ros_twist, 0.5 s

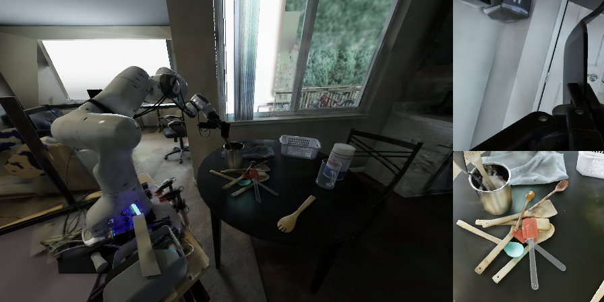R 596 129 287, -18 -92 -34, 96 -10 -25, 3. Camera 11 -574 592, 58 67 -45, 75 -66 -3

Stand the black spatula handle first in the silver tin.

twist: {linear: {x: 0.000, y: 0.001, z: 0.000}, angular: {x: 0.00, y: 0.00, z: 0.01}}
gripper: {position: 0.000}
